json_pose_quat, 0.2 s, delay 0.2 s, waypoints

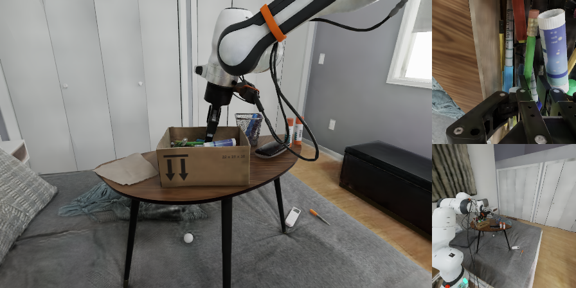R 669 249 83, 23 11 -97, -84 52 -14, 18. Camera 44 593 300, 82 -48 -32, -51 -86 -1
{"arm": {"position": [0.669, 0.249, 0.083], "rotation": [0.129, -0.489, 0.863, -0.009], "gripper": 0.018}}

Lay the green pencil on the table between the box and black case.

{"arm": {"position": [0.673, 0.248, 0.070], "rotation": [0.123, -0.482, 0.867, -0.026]}}
